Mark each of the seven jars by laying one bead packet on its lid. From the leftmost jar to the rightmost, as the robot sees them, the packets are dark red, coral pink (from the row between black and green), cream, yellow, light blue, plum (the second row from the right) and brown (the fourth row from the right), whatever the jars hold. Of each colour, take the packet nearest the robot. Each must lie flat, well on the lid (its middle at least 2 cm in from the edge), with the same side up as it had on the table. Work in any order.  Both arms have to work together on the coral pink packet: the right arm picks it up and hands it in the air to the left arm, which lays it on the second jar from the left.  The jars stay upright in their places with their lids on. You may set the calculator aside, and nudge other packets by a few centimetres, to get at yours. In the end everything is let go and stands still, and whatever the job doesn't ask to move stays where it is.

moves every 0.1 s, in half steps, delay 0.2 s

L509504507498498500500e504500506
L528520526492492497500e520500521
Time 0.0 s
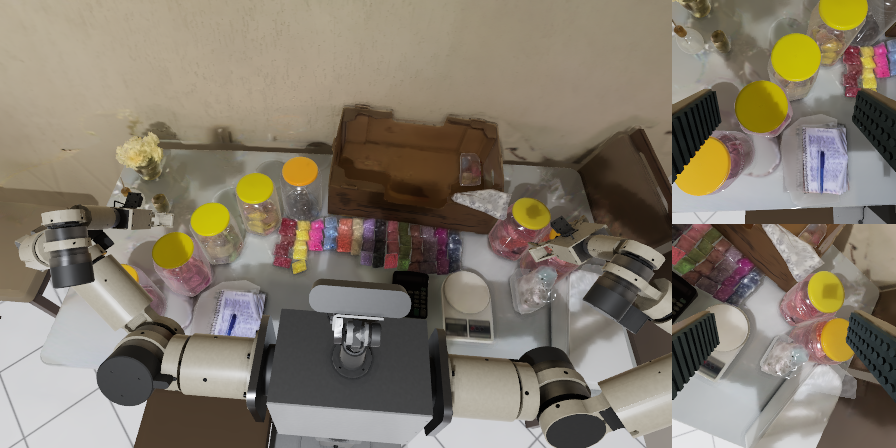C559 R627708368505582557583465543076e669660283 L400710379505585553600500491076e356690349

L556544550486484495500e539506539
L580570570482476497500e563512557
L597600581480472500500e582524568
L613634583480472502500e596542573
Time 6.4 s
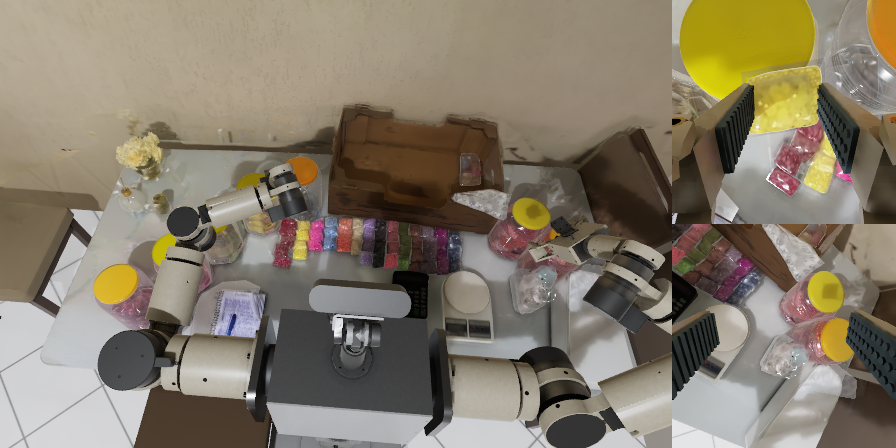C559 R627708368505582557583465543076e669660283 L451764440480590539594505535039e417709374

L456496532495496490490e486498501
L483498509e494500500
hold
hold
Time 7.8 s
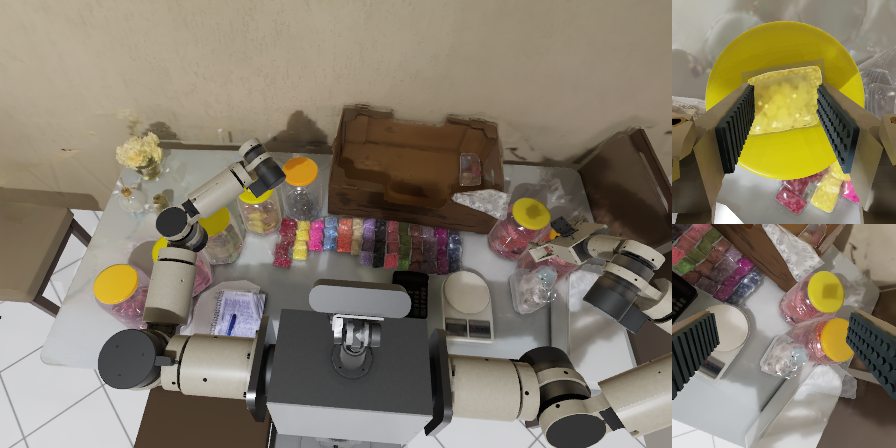C559 R627708368505582557583465543076e669660283 L442767447486593535593500537038e411712375

L498500500498500500517
L500500500500500500514
hold
hold
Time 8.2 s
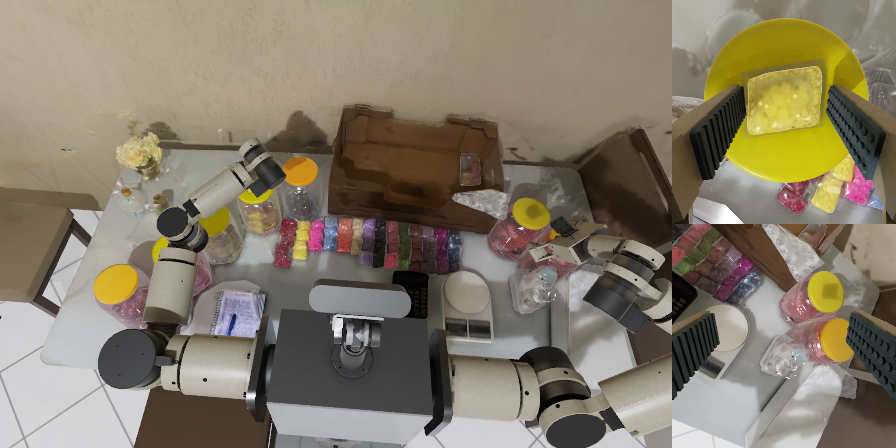C559 R627708368505582557583465543076e669660283 L442768447486593534593500537052e411712375

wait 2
L500490500
L500480500
L502476500
L502476500
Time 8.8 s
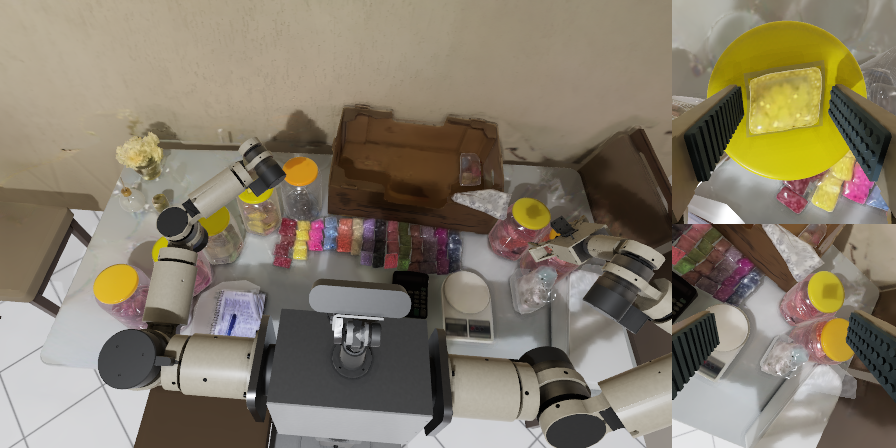C559 R627708368505582557583465543076e669660283 L441767447486593534593500537054e412712375

L500476500
L500478500
L500488502
hold
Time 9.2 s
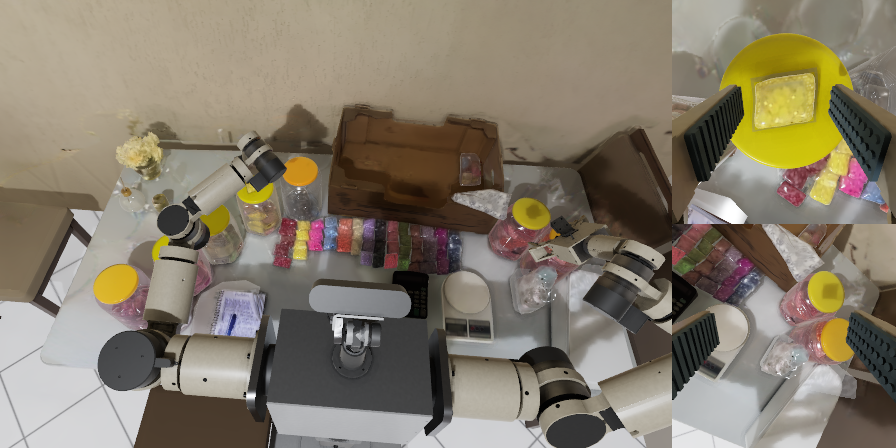C559 R627708368505582557583465543076e669660283 L442761447486593534593500537054e413709375

hold
hold
L568484477504514506500e532490494
L687460423515538513500e585472481
L693462409517540515500e588472475
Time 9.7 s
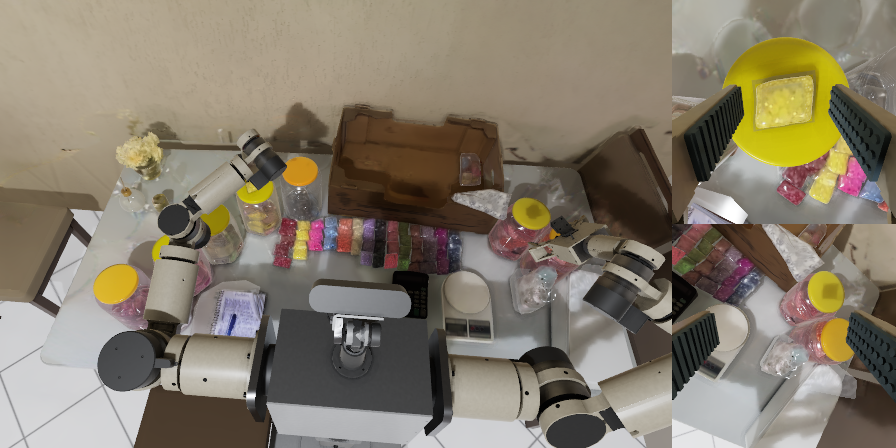C559 R627708368505582557583465543076e669660283 L448759445486592536594501533054e417707373

L585484455509518507500e545486486
L513496493
hold
hold
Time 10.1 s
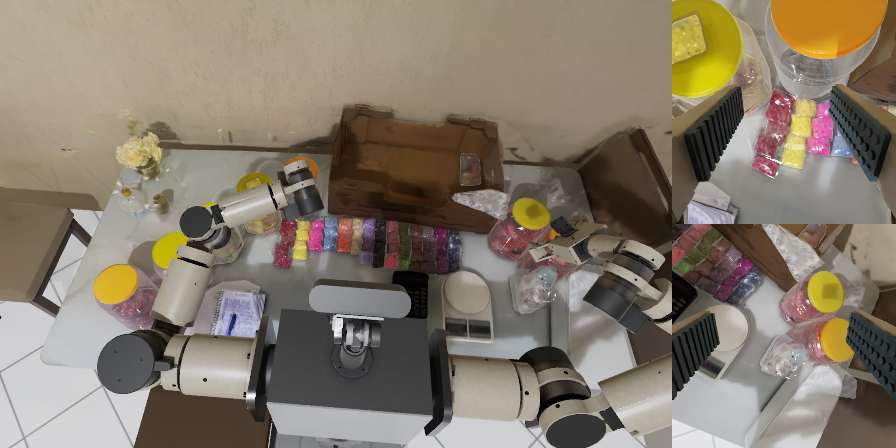C559 R627708368505582557583465543076e669660283 L472754434488588546598505516054e428704371

hold
L510516503502502500500e506510500
L537558513506506504500e522538500
L574608516512514505500e542572497
L610646501516526503500e549598490
L638664471514536499500e554608478
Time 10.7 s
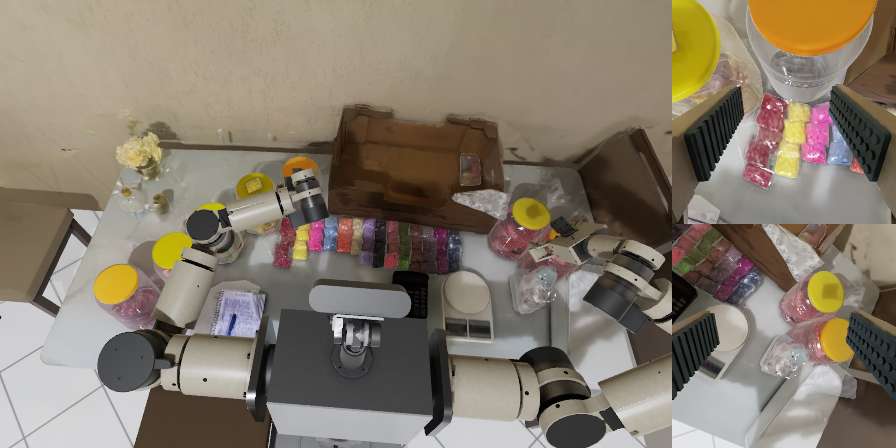C559 R627708368505582557583465543076e669660283 L481767437489585552599506511054e433713370

L655662434510540495500e555606466
L653642406506540494500e551594458
L627608402503536492500e537572461
L579562432500524494500e518542476
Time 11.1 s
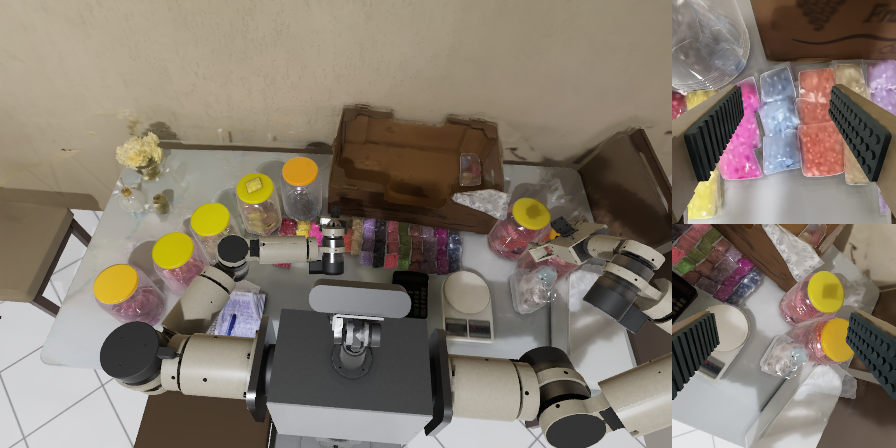C559 R627708368505582557583465543076e669660283 L511797427506580560599504486054e443731365

L526522474498508498500e507514491
L504504496
hold
hold
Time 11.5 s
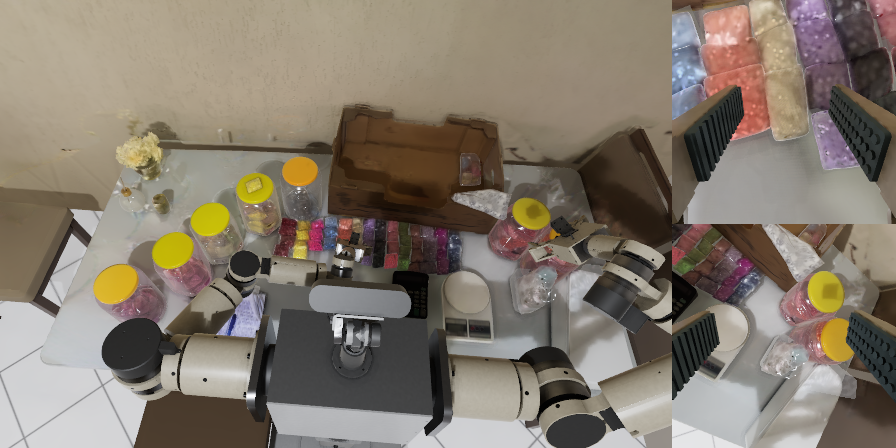C559 R627708368505582557583465543076e669660283 L525808416517579559596500472054e447740360

hold
L500510498500500500475
L502520498502498500475
L502524498502496500483
L502524498
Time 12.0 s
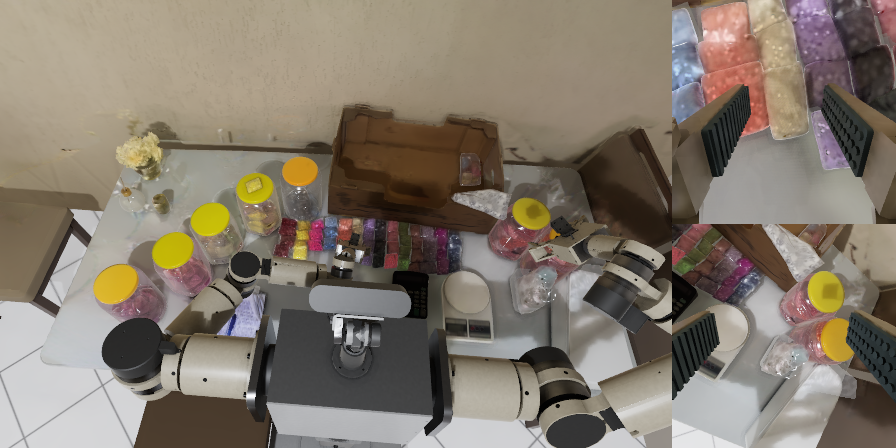C559 R627708368505582557583465543076e669660283 L525810416517579559596500472038e448740360

L502522498
L500522498
L500514500
L500508500
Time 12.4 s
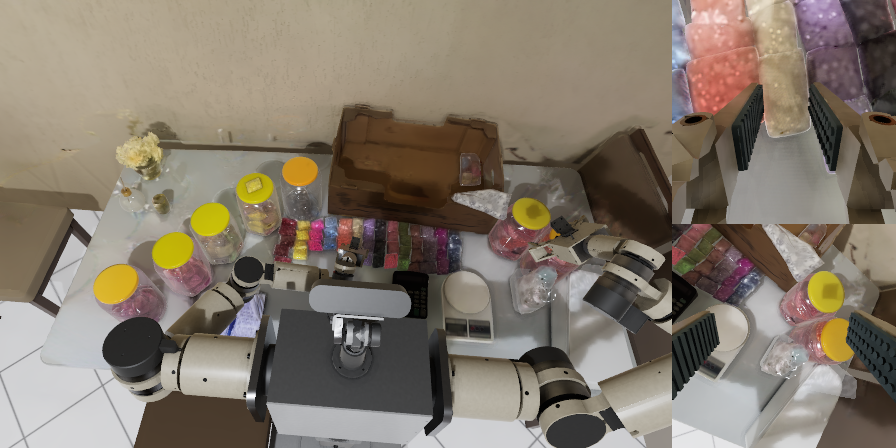C559 R627708368505582557583465543076e669660283 L525815415516578560596500473029e449743358

L500510500
L500508500
L500506500
L500504500
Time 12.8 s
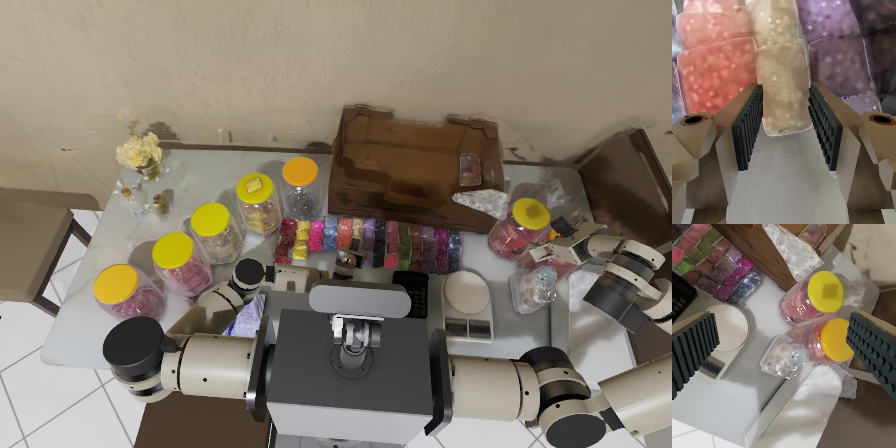C559 R627708368505582557583465543076e669660283 L525817416516578560596500473029e449744357

L500504498e500492504
L500502498498500500472e500490504
L498500500500500500472
L500502500500500500476
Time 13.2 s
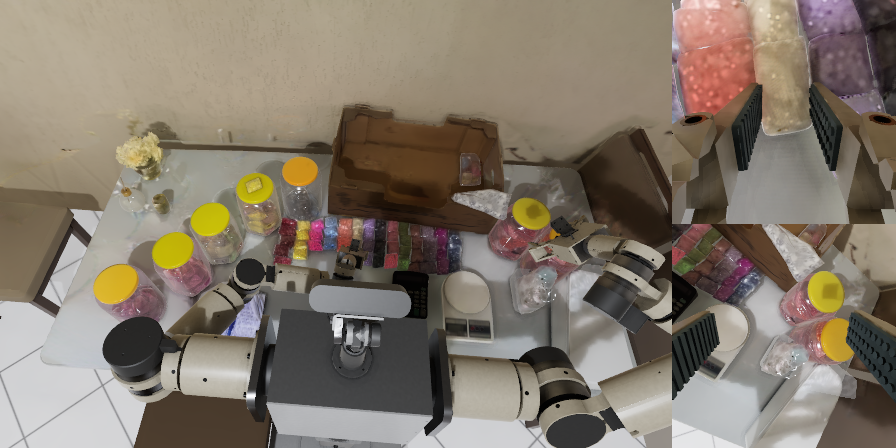C559 R627708368505582557583465543076e669660283 L525817416516578560596500473027e450744357

L500502500500500500476
L500500498500500500476
L500490498
L500480500
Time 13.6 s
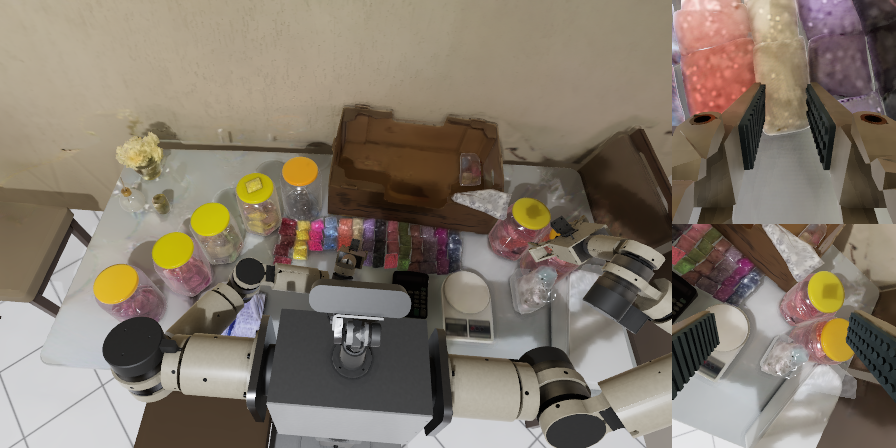C559 R627708368505582557583465543076e669660283 L525817416516578560596500473025e450743358

L500476502
L500476500
L500476500
L500476502
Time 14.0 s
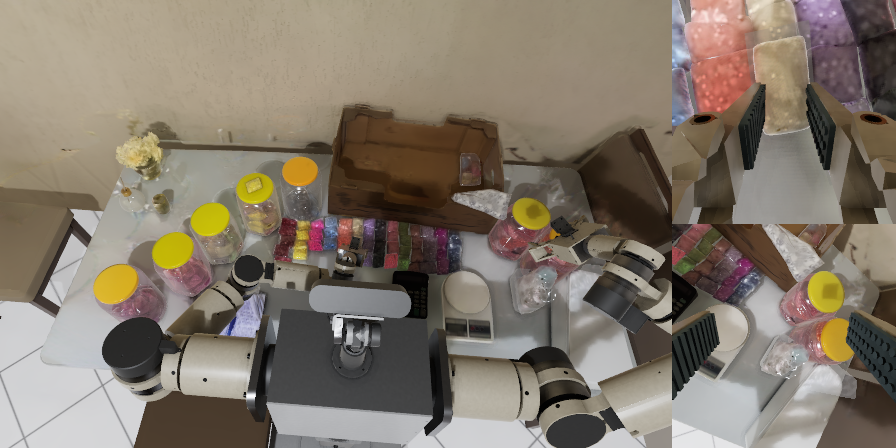C559 R627708368505582557583465543076e669660283 L525813415516579560596500473025e449741359

L500486502
L500496500
hold
hold
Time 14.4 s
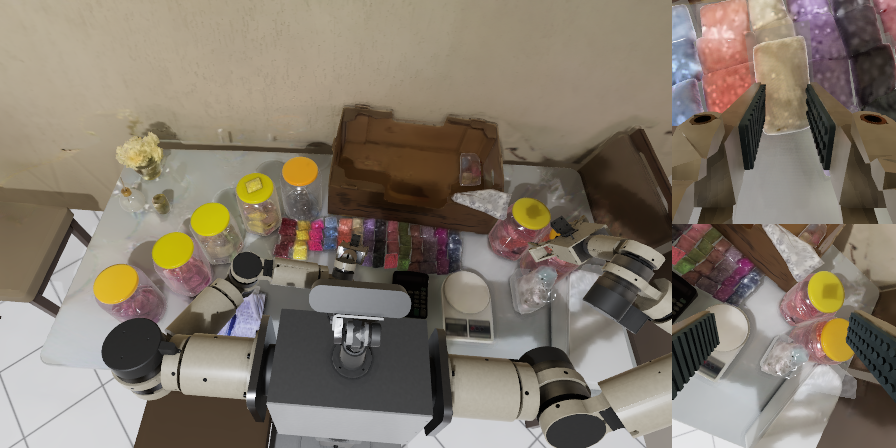C559 R627708368505582557583465543076e669660283 L525810415516579560596500473025e449739360

hold
L483492509498492498490e491492509
L434466527490474495490e464468533
L379428542483454489490e430438556
L347386540481442485490e405412562
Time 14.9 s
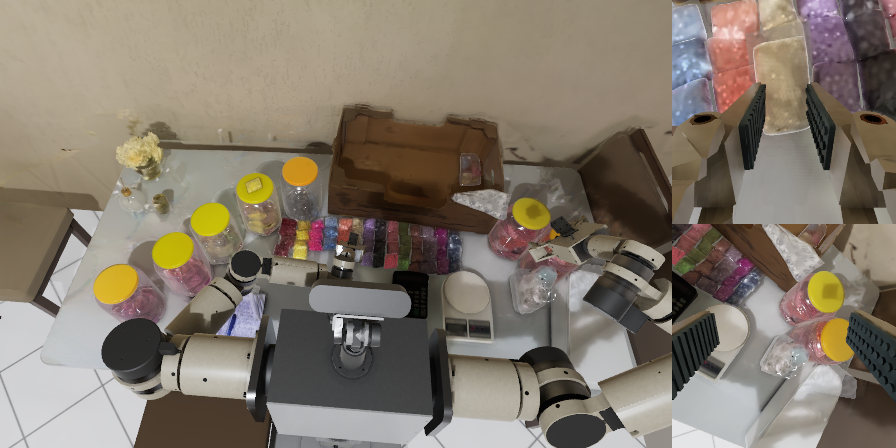C559 R627708368505582557583465543076e669660283 L518807418512581558598498483025e443734363

L337352523483440483490e390394551
L341336498489446483490e382388533
L358340479493456485490e389396515
L390370473497468488490e412420499
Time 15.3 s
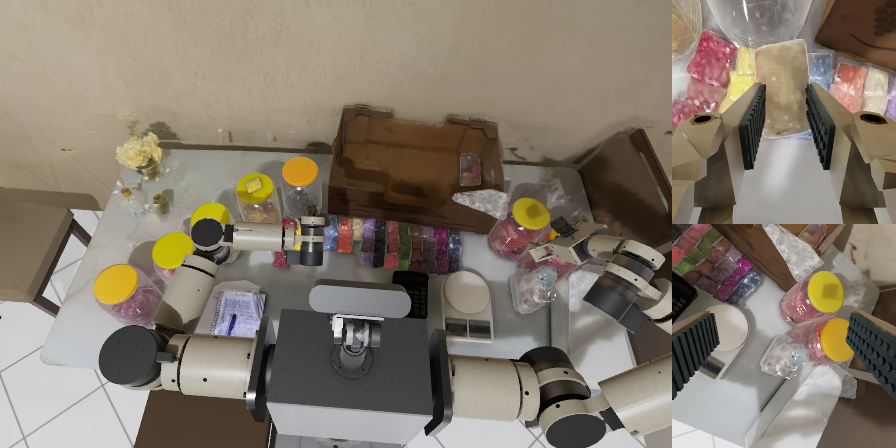C559 R627708368505582557583465543076e669660283 L487782422499587549596488524025e426718373

L434420481502482494490e448452496
L477470494e482482497
L498496500
hold
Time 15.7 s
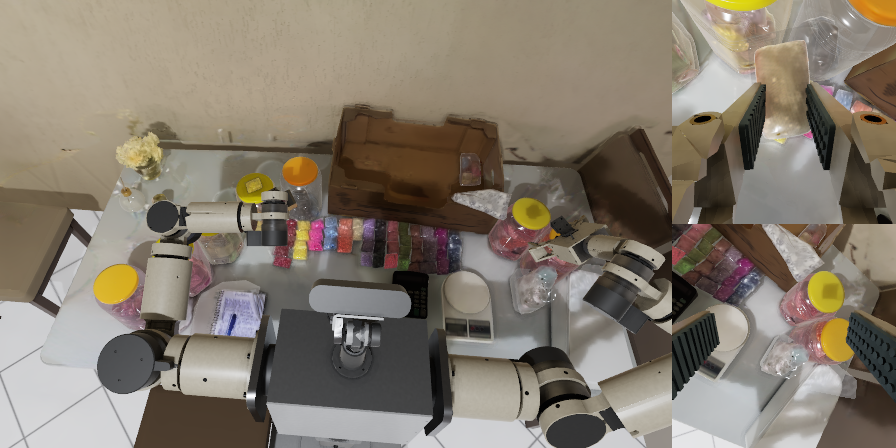C559 R627708368505582557583465543076e669660283 L466758417495588547588482543025e409703374

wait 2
L431510509501484510490e472506502
L279526515504450530490e416518501
L187528495509428543490e377530494
L257516477507444536490e405526489
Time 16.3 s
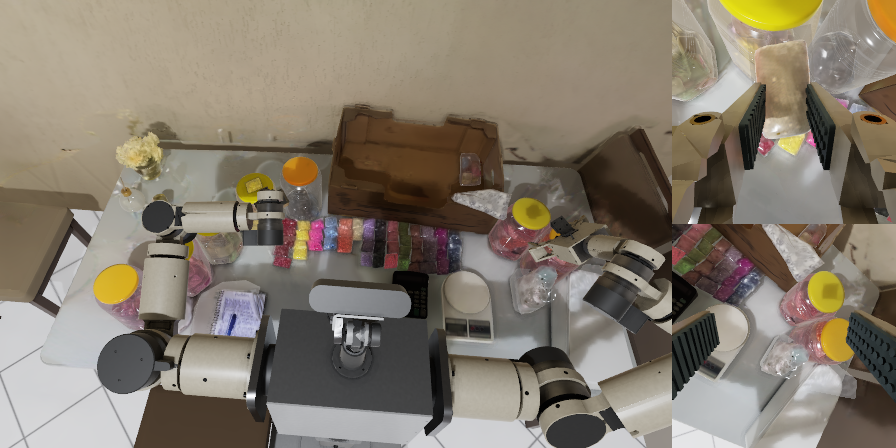C559 R627708368505582557583465543076e669660283 L451760419483587546584488554025e404704374

L407506485501480514490e461512493
L488502497
hold
hold
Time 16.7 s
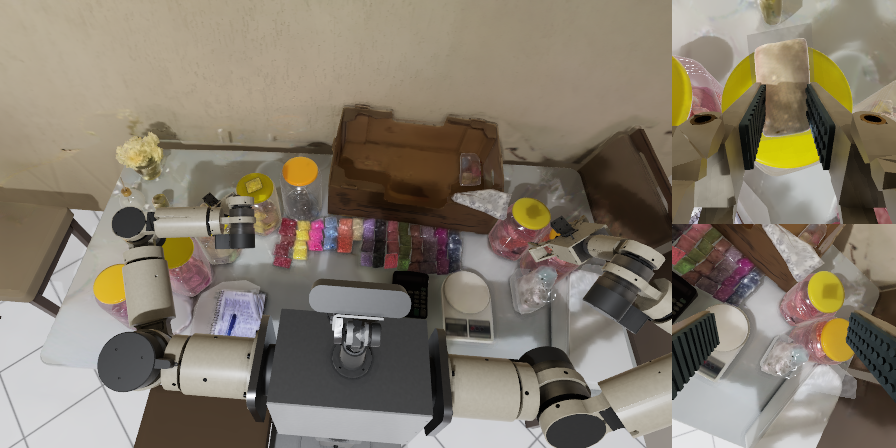C559 R627708368505582557583465543076e669660283 L412763416453579539564500576025e388708372

hold
L500510500
L500518500
L498520500
L500520500
L500514500
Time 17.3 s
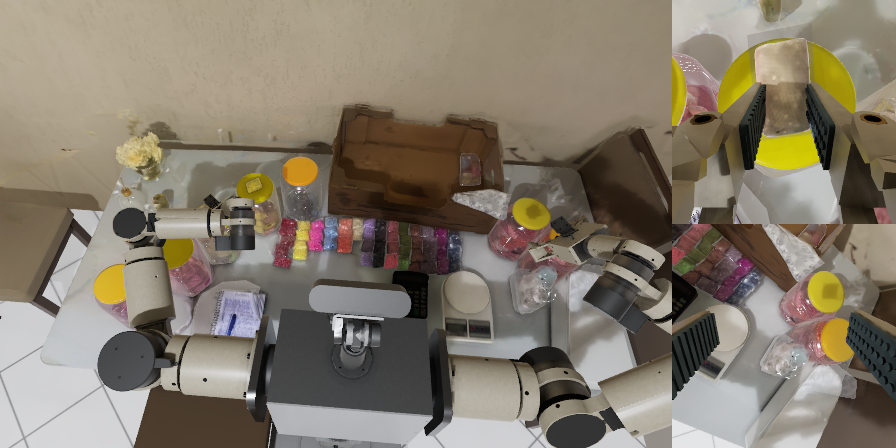C559 R627708368505582557583465543076e669660283 L412766416453579540565500576025e388709373

L500508500
L500506500
L500504500502500500517
L500502500502500500517
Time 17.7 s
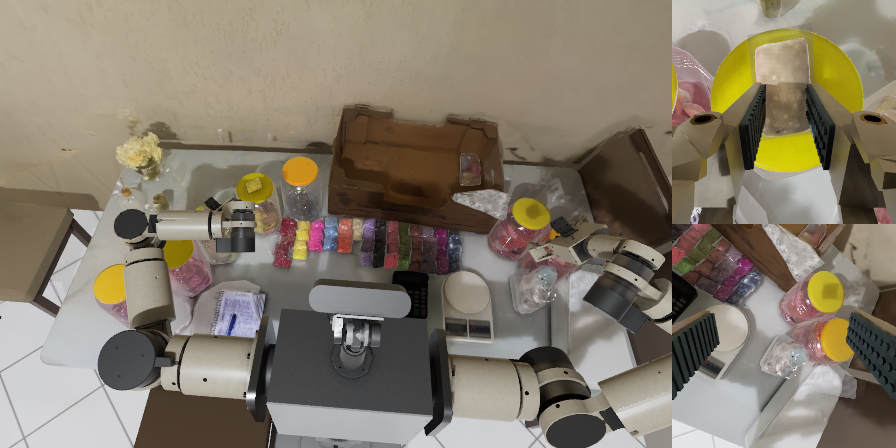C559 R627708368505582557583465543076e669660283 L412768416453579539565500576025e388711373

L500500500500500500514
hold
hold
hold
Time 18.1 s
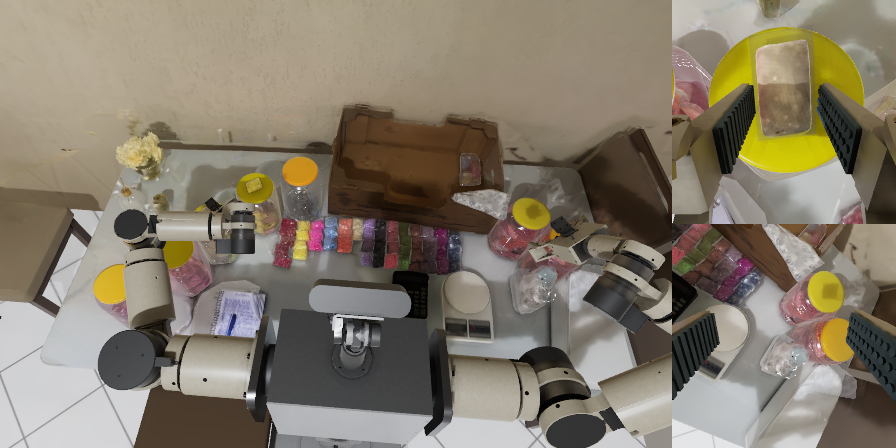C559 R627708368505582557583465543076e669660283 L412769416453579540565500576040e388711373

hold
L500490500500500500518
L500480500500500500518
L500476500500500500511
L500476500
